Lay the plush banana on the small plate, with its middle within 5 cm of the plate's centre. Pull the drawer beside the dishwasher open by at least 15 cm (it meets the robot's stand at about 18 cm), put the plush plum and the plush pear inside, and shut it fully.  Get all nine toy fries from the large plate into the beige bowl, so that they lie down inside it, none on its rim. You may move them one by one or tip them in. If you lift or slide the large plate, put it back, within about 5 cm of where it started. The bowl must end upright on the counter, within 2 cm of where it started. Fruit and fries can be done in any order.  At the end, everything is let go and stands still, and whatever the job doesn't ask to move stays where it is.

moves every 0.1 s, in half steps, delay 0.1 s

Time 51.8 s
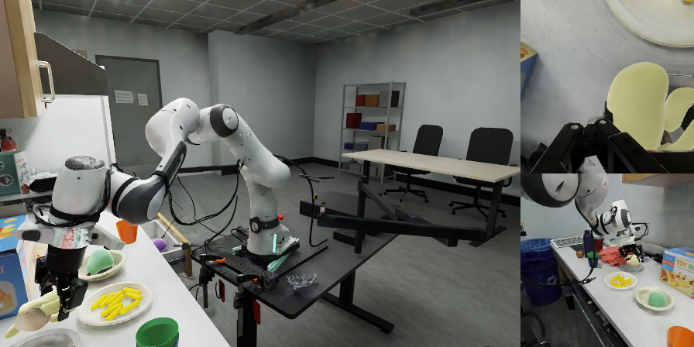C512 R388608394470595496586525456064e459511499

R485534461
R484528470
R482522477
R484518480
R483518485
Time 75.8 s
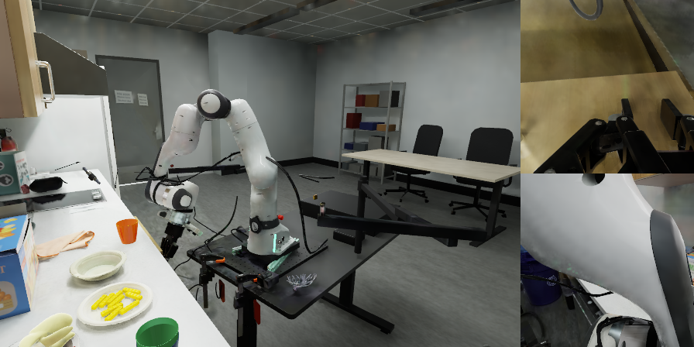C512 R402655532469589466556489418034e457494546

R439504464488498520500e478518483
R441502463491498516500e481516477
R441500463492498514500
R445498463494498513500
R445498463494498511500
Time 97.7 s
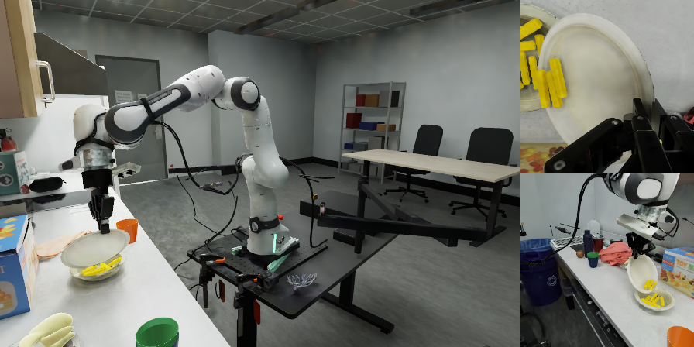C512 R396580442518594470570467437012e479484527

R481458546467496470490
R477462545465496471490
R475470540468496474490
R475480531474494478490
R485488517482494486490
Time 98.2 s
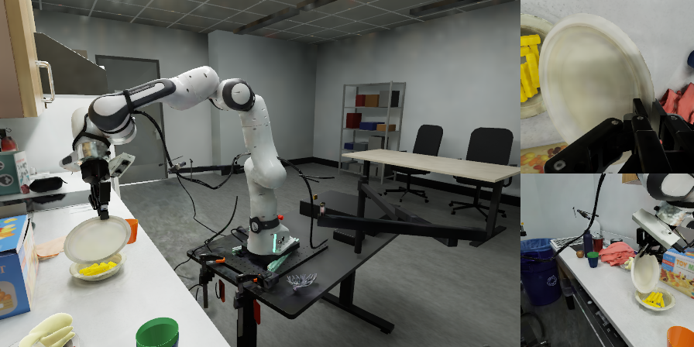C512 R391574451532582453563445445012e475485531

R488488509485494489490
R492488507487494490490
R493484509487496490490
R491484514487496490490
R489486517487496490490
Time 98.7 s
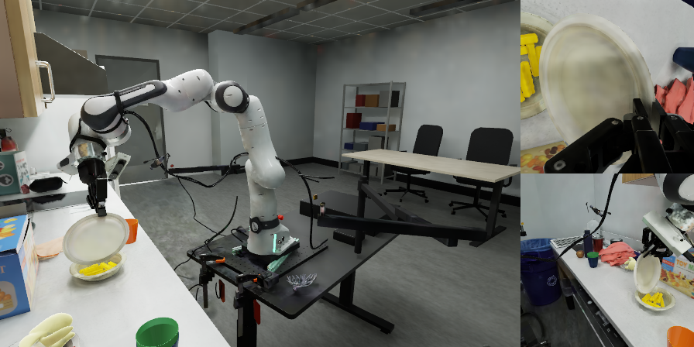C512 R389573453537577448560437450012e471487531

R489486517487496490490
R490488513490496491490
R493490509491496493490
R497492503494496496490
R501492502495496498490
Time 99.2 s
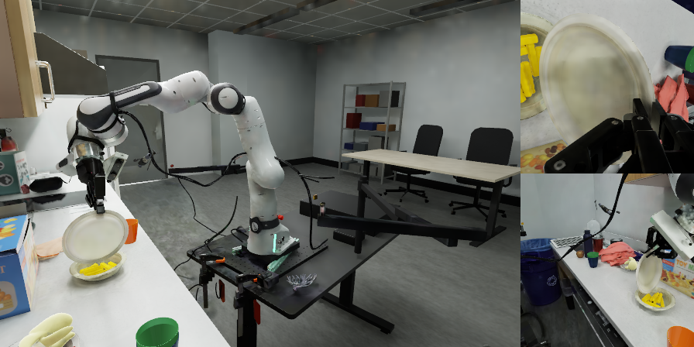C512 R387572456541572444557432453012e468488532

R503492501
R504490500
R505492502
R503494503
R501496504
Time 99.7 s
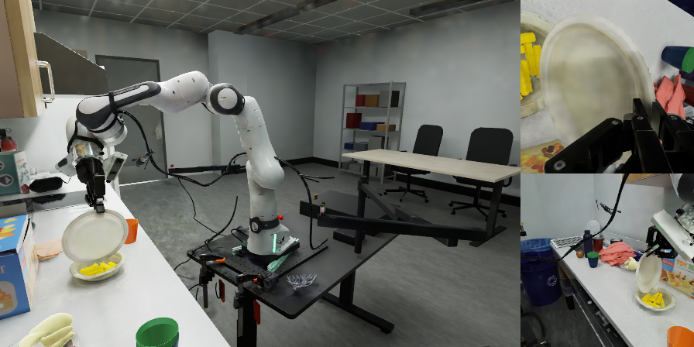C512 R387571455542571444557431455012e467489532

hold
hold
hold
hold
hold
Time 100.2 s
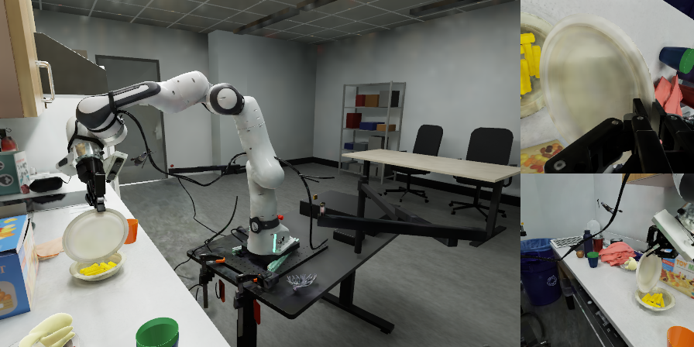C512 R387571456542571443557431456011e467489532

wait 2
R517506478513500510490
R534510461523500521490
R549516445536502531490
R564516439544504537490
R574516441546506540490
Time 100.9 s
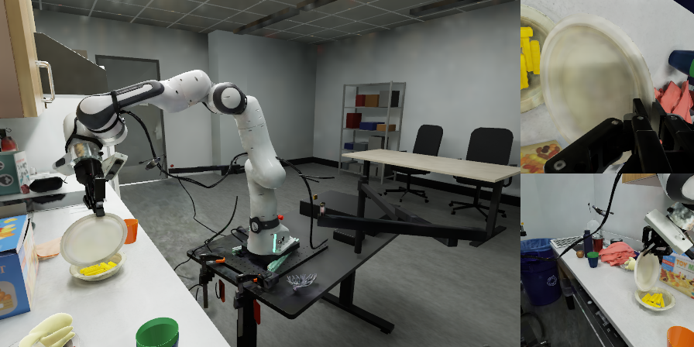C512 R390573449538578451563439452011e470488529

R575518450544508543490
R570526458545508545490
R565534462543508545490
R561540464541506544490
R558544461540506542490
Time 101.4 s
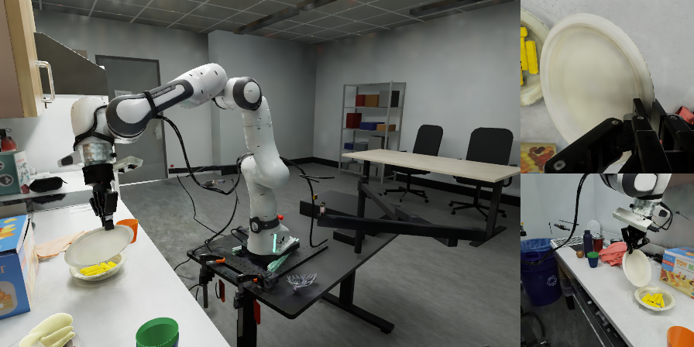C512 R403577436518596476574471439011e481484525

R553548460538506543490
R550548457536506544490
R547554454534504543490
R543560451533502541490
R540566453533502541490
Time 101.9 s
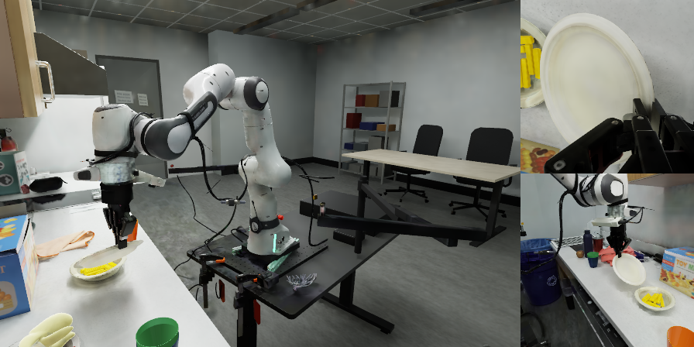C512 R414586428494600503576507436011e485485519

R538568453533500541490
R534562459525488537490
R529554465519474533490
R523550476516464530490
R521546483513458527490
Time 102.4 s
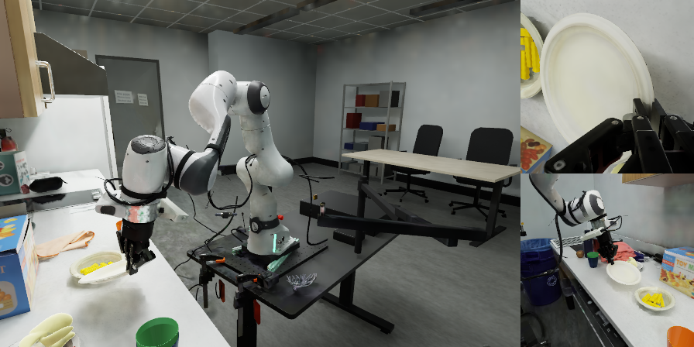C512 R421598422473594520576533444011e484489510

R527554487510454526490
R533560491508450527490
R536564493507450525490
R536560495506454521490
R530546495502464516490
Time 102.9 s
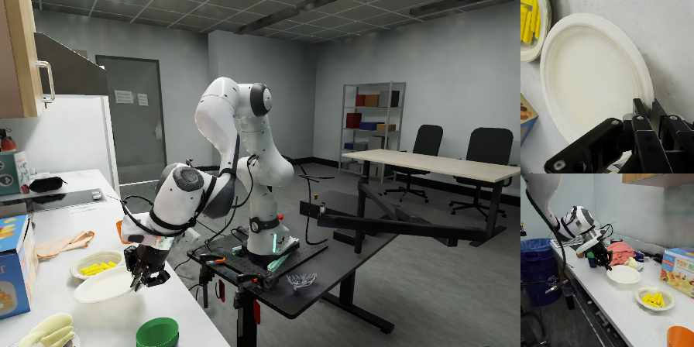C512 R424609420451585520581553474011e486491505

R526538494497476510490
R519532495494486507490
R518528495493490503490
R517522494493492503490
R517520494492492501490
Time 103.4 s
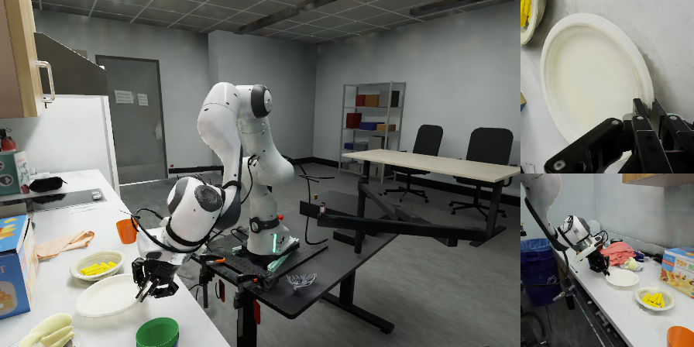C512 R426616420445582517580558484011e486492503

R517520494492494501490
R517522494492494501490
R517524494492494501490
R519522493492494501490
R518516491492494501521
